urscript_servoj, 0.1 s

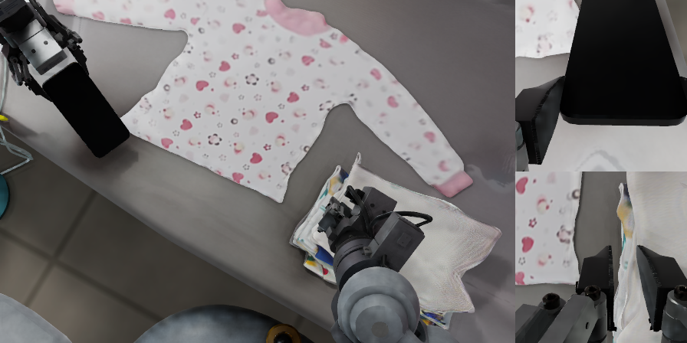R joints -37 59 -34 123 100 -14 75, 365 38 105, 47 31 -83, 1 -94 -35, 17. L joints -13 -7 62 -75 -24 -37 87, 326 498 143, -18 -40 -90, -92 39 1, 70. Camera 152 65 1149, 19 10 -98, 47 -88 0
servoj([-0.6499, 1.0372, -0.5907, 2.1465, 1.7448, -0.2399, 1.3040]) # right
rq_move(210) # right
servoj([-0.2230, -0.1277, 1.0756, -1.3173, -0.4207, -0.6384, 1.5267]) # left
rq_move(73) # left

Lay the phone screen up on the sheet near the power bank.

servoj([-0.6347, 1.0412, -0.5809, 2.1677, 1.7680, -0.2404, 1.3395]) # right
rq_move(208) # right
servoj([-0.2513, -0.0340, 1.0466, -1.4659, -0.2159, -0.6322, 1.4514]) # left
rq_move(115) # left
